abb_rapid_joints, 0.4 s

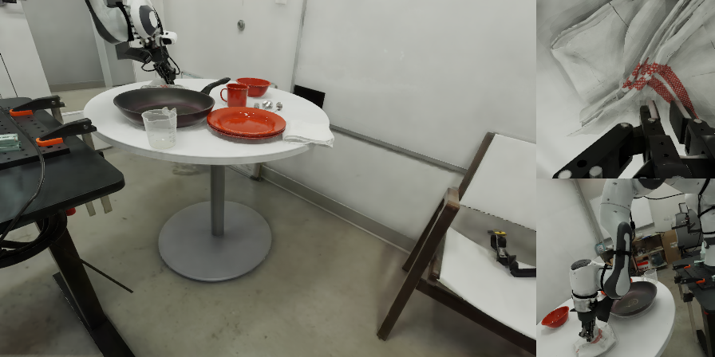R joints 27 54 -5 -96 -22 167 46, 664 287 31, 32 0 -95, 0 100 0, 18. Camera 24 -753 328, 68 50 -53, 64 -76 10
MoveAbsJ [27.0,54.1,-4.7,-96.2,-22.4,166.7,46.0], vmax, fine, tool0;
g_MoveTo 18.2;

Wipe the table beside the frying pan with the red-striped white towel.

MoveAbsJ [26.8,52.5,-4.0,-99.7,-22.3,167.4,46.1], vmax, fine, tool0;
g_MoveTo 17.4;
